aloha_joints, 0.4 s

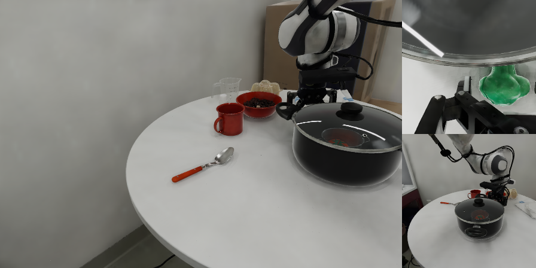R joints -10 59 -8 -71 6 121 9, 684 -186 31, -15 4 -99, 45 89 -3, 74. Camera 141 382 418, 82 -31 -49, -39 -92 -7
[-0.177, 1.023, -0.135, -1.241, 0.113, 2.117, 0.156, 0.88]

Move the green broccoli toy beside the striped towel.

[-0.177, 1.020, -0.133, -1.258, 0.114, 2.146, 0.155, 0.87]
